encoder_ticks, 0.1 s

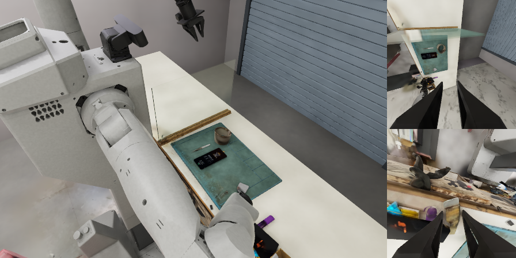R joints -24 -100 71 122 88 42 16, 258 -471 261, 1 1 -100, -27 96 0, 39. L joints 1 167 17 -117 -84 -11 -43, 479 92 801, 33 -24 -91, 94 -1 34, 29. Camera -111 -728 1214, 41 60 -68, 82 -57 0
1779,912,2860,3440,3050,2524,2229,39,2055,3946,2244,719,1088,1924,1553,29

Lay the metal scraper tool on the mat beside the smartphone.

1781,913,2862,3437,3046,2529,2229,37,2055,3946,2244,719,1088,1924,1553,30
